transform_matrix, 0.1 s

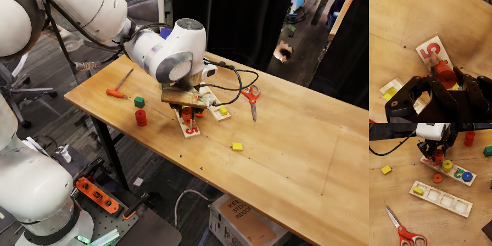R 490 -34 50, 1 2 -100, -47 88 1, 36. Camera 20 -427 698, 50 43 -75, 65 -76 0
matrix: -0.884 -0.468 0.014 0.490 -0.468 0.884 0.019 -0.034 -0.021 0.010 -1.000 0.050; gripper: 0.036

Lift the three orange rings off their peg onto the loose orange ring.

matrix: -0.913 -0.407 -0.004 0.491 -0.407 0.913 0.002 -0.039 0.003 0.003 -1.000 0.105; gripper: 0.000
